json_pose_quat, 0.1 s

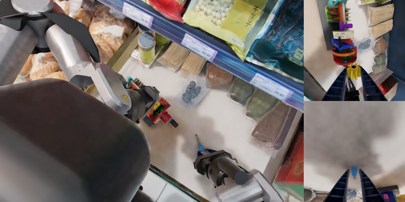R 303 -209 20, 30 34 -89, -75 66 0, 21. L 305 5 205, 48 -11 -87, 85 -19 49, 27. Camera 112 -112 886, 28 18 -94, 54 -84 0
{"right": {"position": [0.303, -0.209, 0.020], "rotation": [0.212, -0.399, 0.887, 0.095], "gripper": 0.021}, "left": {"position": [0.305, 0.005, 0.205], "rotation": [0.200, 0.755, 0.603, 0.160], "gripper": 0.027}}

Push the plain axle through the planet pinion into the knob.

{"right": {"position": [0.305, -0.206, 0.013], "rotation": [0.211, -0.400, 0.887, 0.095], "gripper": 0.017}, "left": {"rotation": [0.199, 0.755, 0.603, 0.160], "gripper": 0.000}}
